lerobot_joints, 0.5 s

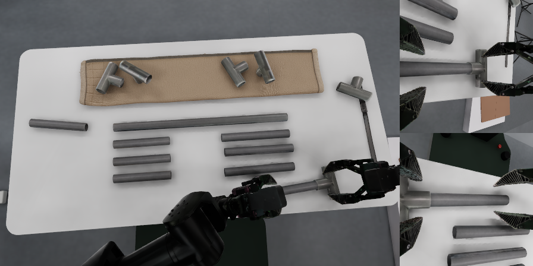R joints -26 -75 50 -86 -14 -15 65, 339 -358 47, -8 51 -86, 99 15 0, 57. L joints -20 10 -57 -109 0 56 -30, 314 -206 47, 12 -74 -66, -98 -18 2, 52. Camera 318 39 842, 22 -3 -97, -2 -100 3
{"right_j1.pos": -26.3, "right_j2.pos": -75.2, "right_j3.pos": 50.0, "right_j4.pos": -86.0, "right_j5.pos": -14.4, "right_j6.pos": -14.7, "right_j7.pos": 64.7, "right_grip.pos": 61, "left_j1.pos": -20.4, "left_j2.pos": 10.4, "left_j3.pos": -57.1, "left_j4.pos": -108.6, "left_j5.pos": -0.5, "left_j6.pos": 56.2, "left_j7.pos": -30.5, "left_grip.pos": 56}

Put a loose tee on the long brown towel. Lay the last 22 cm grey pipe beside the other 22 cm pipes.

{"right_j1.pos": -26.1, "right_j2.pos": -71.3, "right_j3.pos": 51.1, "right_j4.pos": -82.2, "right_j5.pos": -11.7, "right_j6.pos": -16.0, "right_j7.pos": 63.3, "right_grip.pos": 19, "left_j1.pos": -22.4, "left_j2.pos": 9.8, "left_j3.pos": -59.8, "left_j4.pos": -101.5, "left_j5.pos": 3.7, "left_j6.pos": 51.1, "left_j7.pos": -26.4, "left_grip.pos": 13}
